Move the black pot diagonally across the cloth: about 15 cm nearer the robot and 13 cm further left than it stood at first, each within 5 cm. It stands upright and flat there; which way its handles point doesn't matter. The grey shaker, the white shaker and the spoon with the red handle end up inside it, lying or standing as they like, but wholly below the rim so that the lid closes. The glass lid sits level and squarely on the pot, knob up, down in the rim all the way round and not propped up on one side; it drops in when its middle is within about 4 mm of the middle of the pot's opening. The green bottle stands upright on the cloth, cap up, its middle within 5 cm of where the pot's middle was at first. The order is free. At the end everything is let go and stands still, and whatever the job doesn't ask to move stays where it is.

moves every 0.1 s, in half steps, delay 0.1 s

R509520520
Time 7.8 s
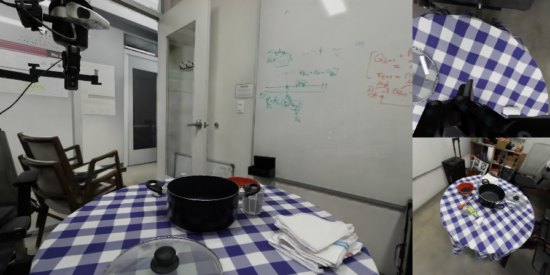C506 R410487387490599504438490578084e329412301

R520540540
R528556558
R533566573500490500500
R534568582501482502500
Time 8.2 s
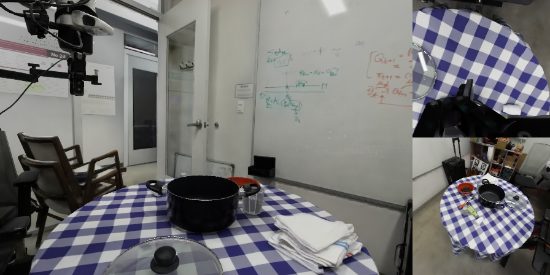C506 R412492391491600504437491578084e332411304

R531560580501476502500
R534554582501470502500
R537550585500464500500
R537544578500464500500
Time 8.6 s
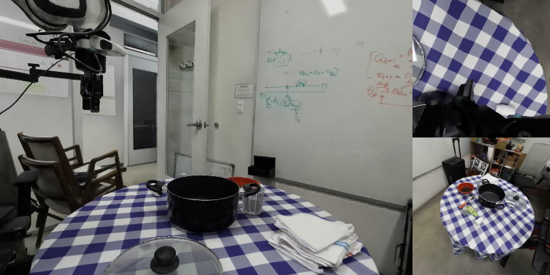C506 R416502400491600504430491571084e342407312

R539548580499460498495
R543554578499458498495
R541552573499462496500
R542556575499460496500
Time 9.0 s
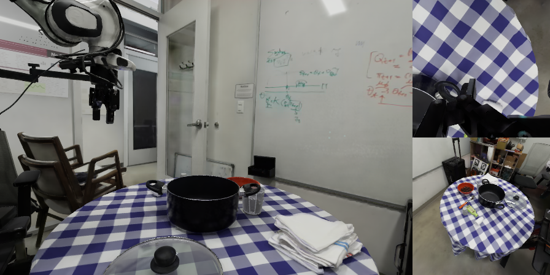C506 R420510409491600503418491557079e352405321

R543558576501458496500
R539554571501460496500
R539558573501460497500
R542562575499458496500
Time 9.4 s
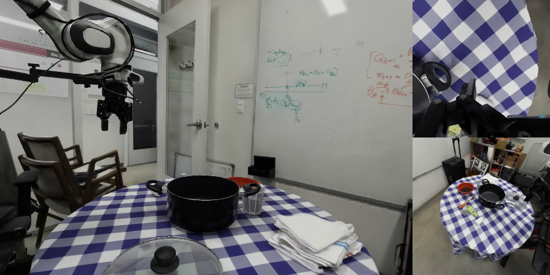C506 R425519418493600502409493541079e361405330

R541556571499462496500
R542560575501460496494
R543564576501458497494
R539558571501462497495
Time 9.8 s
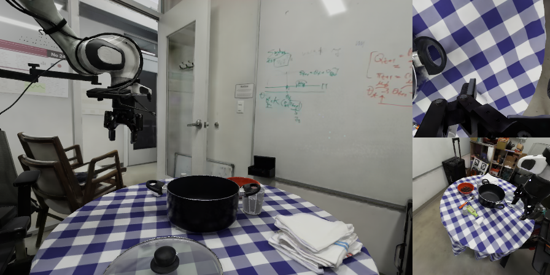C506 R429527426494600500403494524075e370408339

R541562573501460497500
R543566576501458496500
R539560573501462496500
R540564575501460496500
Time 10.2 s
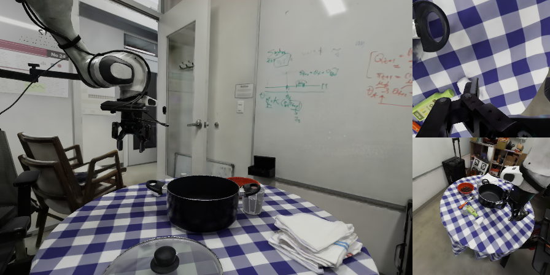C506 R433537433495600500400495506073e378412347

R541566577503458495500
R539562573503462495500
R540566575503460497494
R539570578501460497494
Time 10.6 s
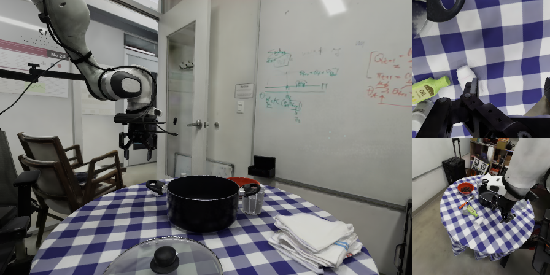C506 R437546441497600499401496488073e386418355

R537564574501462496494
R537570574503460495500
R537570574503460495500
R534568571503462495500
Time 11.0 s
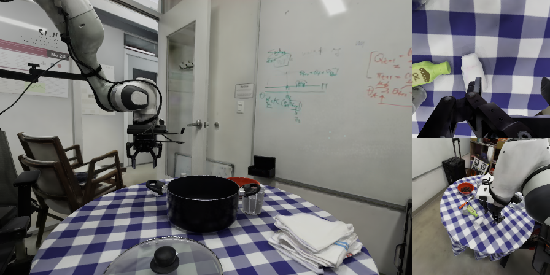C506 R440556449498600499405498470066e392426363

R532562565503470497500
R529552560503480497500
R526542552501486497500
R524532547501490497500
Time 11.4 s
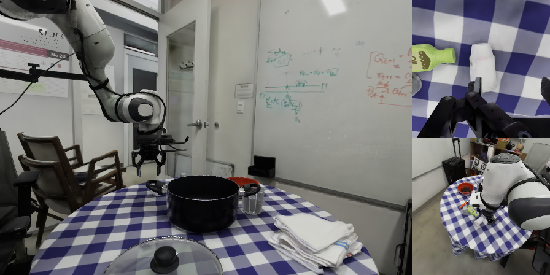C506 R443565455498600499409498458066e397433369

R522524541501490497500
R520520535501492497500
R518518530501492497500
R518516528501492496500
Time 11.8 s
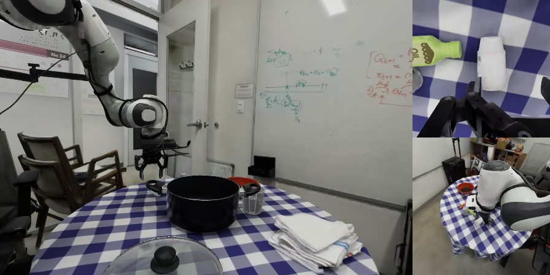C506 R444569459498600500410498456066e399438371

R518516528501494496500
R517514526501494496500
R517510524501494497500
R515506520
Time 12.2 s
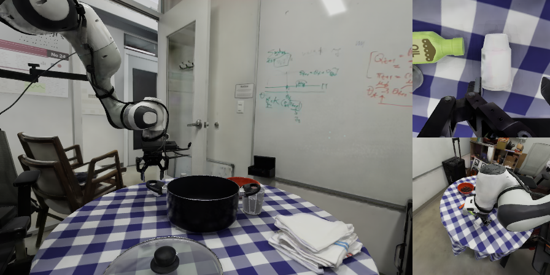C506 R445571461498600500411498455066e400440373

R514502516
R513500515
R513500513
R510500511
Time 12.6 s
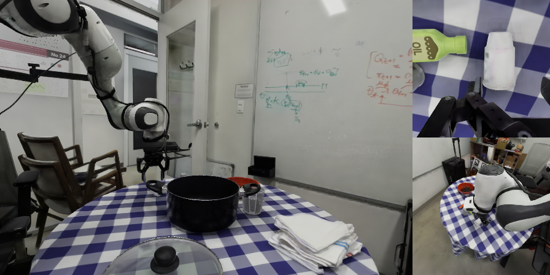C506 R446572462499600500411499454066e401441373

R507502508
R503502503
hold
hold
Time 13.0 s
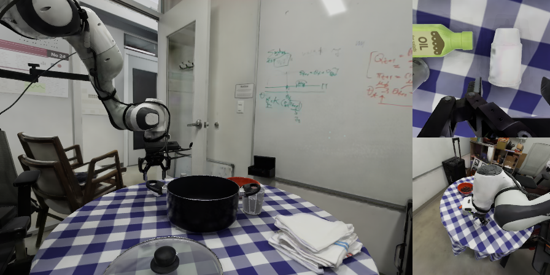C506 R447572463499600501412500452066e401442374

R501498496
R501498496
R499498496
R499498496
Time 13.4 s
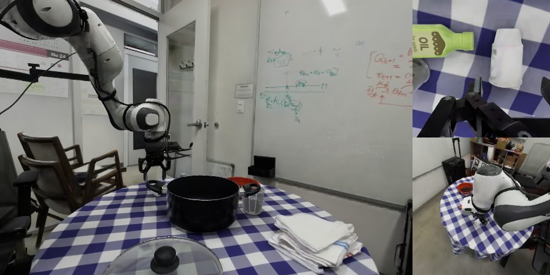C506 R447572463500600500412500452066e401442374

R499498496
R499498496
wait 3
R503522497
R506546494
R507558496
R506562500
R507548508
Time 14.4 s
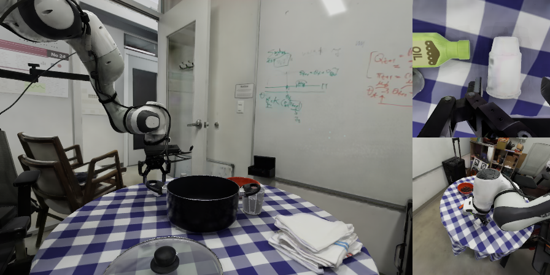C506 R447576461499600498412498453066e402444375

R507532515
R506518517505498496500
R506512517505498496500
R505510515505500496495
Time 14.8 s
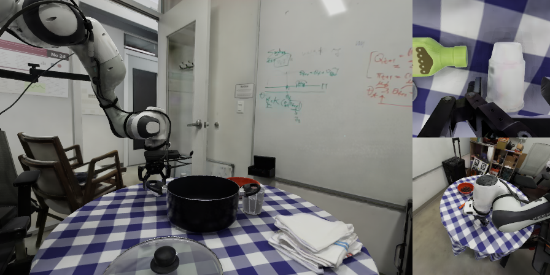C506 R447580460499600498412498452066e403446376

R506510513506500498495
R506510513506500498460
R506510513506500498460
R505510509504500499460
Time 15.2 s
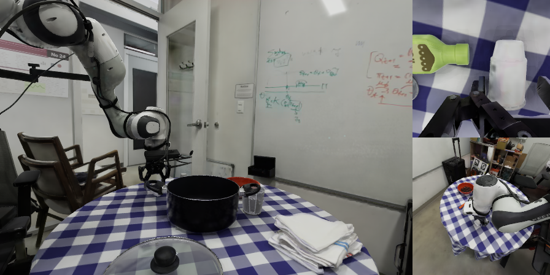C506 R447580461499600498412499452054e402447376

R503508508502500499460
R501506504502500499460
R501506502502500499460
R500506500500500500460
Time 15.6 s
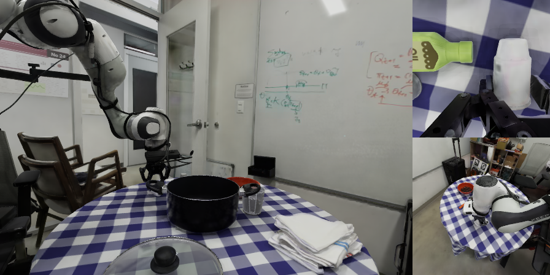C506 R448581462500600500412500452043e403447377

R499506498
R499506498
R499506498
R499506498
R506462492500502500490
R514420485
R536386463500516500490
R550356443499528503490
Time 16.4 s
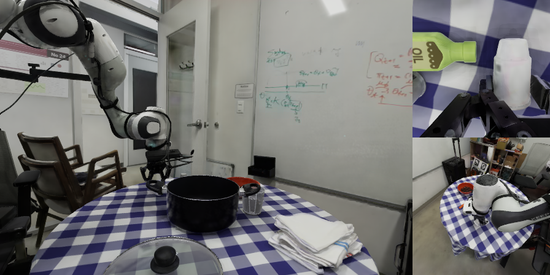C506 R450579462501600501412501452043e403446376

R559350419497538505490
R534382425497532505490
R529394416497536505490
R520416415496534506490
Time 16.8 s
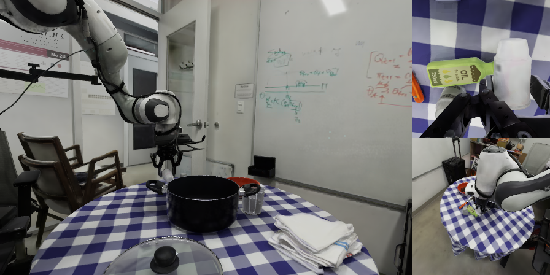C506 R463563456503600502407503464043e403439369

R521424413496536508490
R525426411496536508490
R510440429498528507490
R509450427498526507490
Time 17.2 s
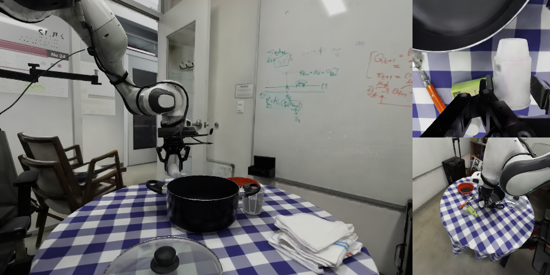C506 R471555447503600501402503478043e403434364

R510458423498528507490
R519462411498532507490
R507464428498526507490
R509474425498526507490
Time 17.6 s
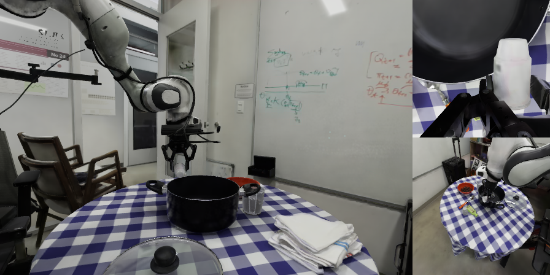C506 R478553438503600501401503489043e404432361

R506484424498528507490
R512494416498532507490
R500490432500526506490
R501502434502528506490
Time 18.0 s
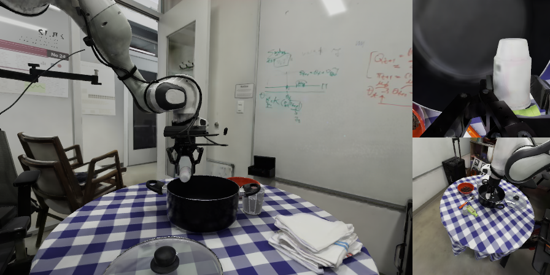C506 R484554429502600499400502500043e405432358

R502516438503530503490
R507530432503532503490
R499522448503526503490
R501532451503526503490
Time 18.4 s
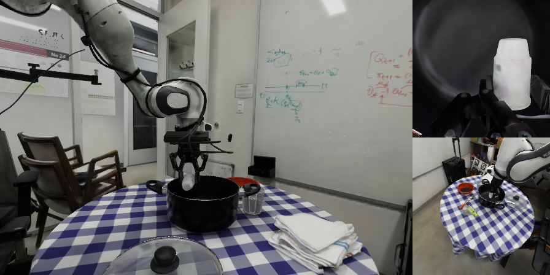C506 R488559420501600499401502511043e407433357

R501540453503528503490
R502548451503532503490
R499536460503526503490
R497536467503520503490
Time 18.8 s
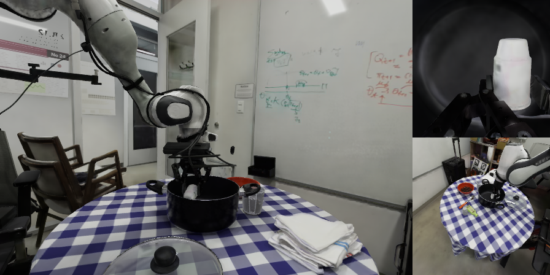C506 R491567412501600498402502521043e410435356

R494532475505514503490
R493530479505510503490
R492526482503508503490
R490520484503508503490
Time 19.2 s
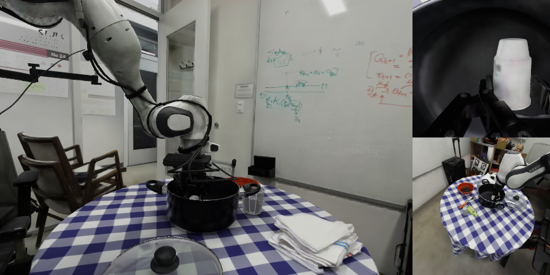C506 R493574408501600498403501525043e413438357

R491514486503506503490
R492506490503506503490
R493500492505506503490
R494498496504504501490
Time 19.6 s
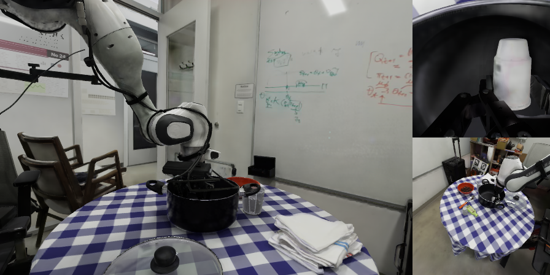C506 R493579406501600498404501526043e415441357

R493500498504504501490
R491502499
R489500499
R489500497
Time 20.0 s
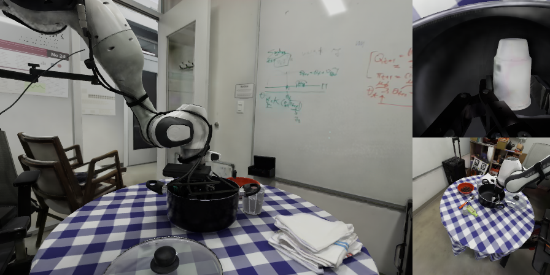C506 R494580406501600499404502527043e415442357

R489500497
R489500497
R489500497
R489500497
R489500497
R489500497
R489500497
R487500498
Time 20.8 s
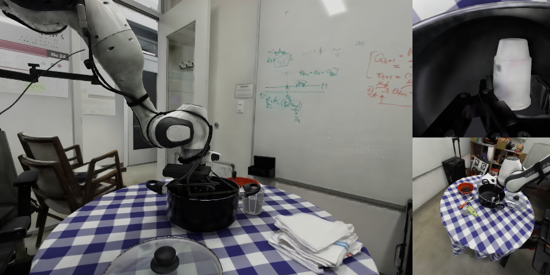C506 R494580406501600500404501528043e415442357

R487500498
R487500498
R487500498
R487500498
R487500498499500503514
R487500498499500503513
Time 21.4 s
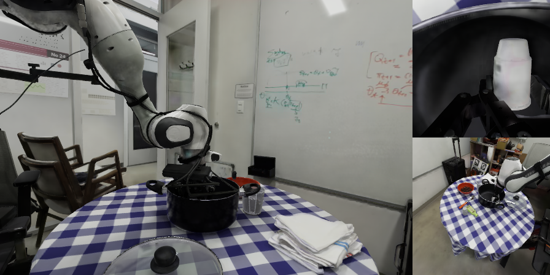C506 R494580406501600500404501528043e415442357

R487500498499500503513
R489498499501500502508
R497490503
R501486504
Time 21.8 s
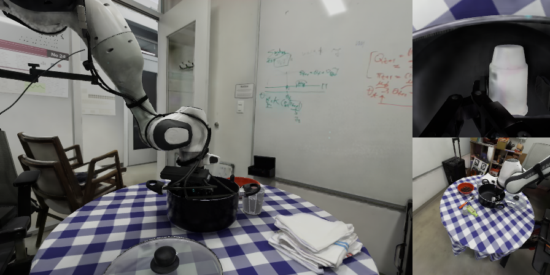C506 R492582405500600499404500529056e415442357

R501486504
R501486504
R501488502
R500490500
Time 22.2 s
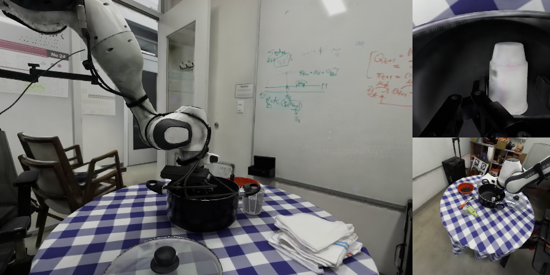C506 R492581406500600500404500529057e415441357

R497494499
R498458507
R497420516
R498394545
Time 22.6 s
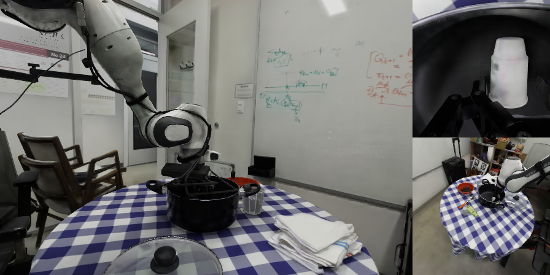C506 R493578407501600501404501528057e414440357

R499382572
R501392597497500503500
R506408612
R510434611497490499500
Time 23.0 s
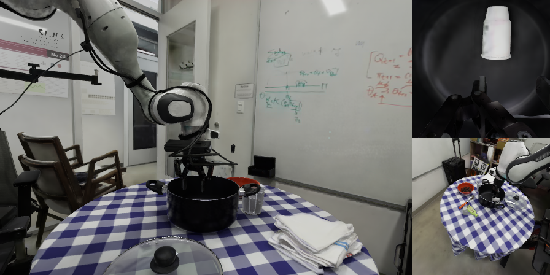C506 R492561417501600502403500526057e409434356

R515454601498478494500
R520476571496478493500
R525490568495472491500
R529496573494466489500
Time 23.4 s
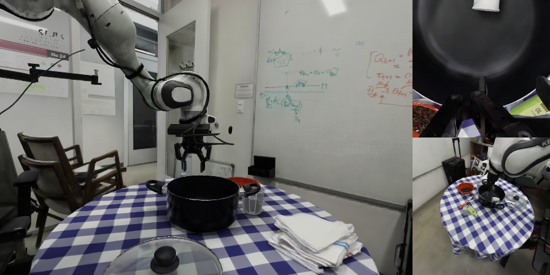C506 R491551432503600504401502516057e407434360

R529502562494470489500
R529510573494466489494
R531518580496462487494
R531522568494468489495
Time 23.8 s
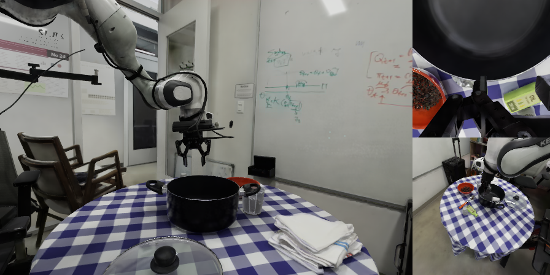C506 R491549442507600505400507500053e407437363

R535536573496468489500
R540546575496464487500
R541546564496470489500
R544558569498468488500
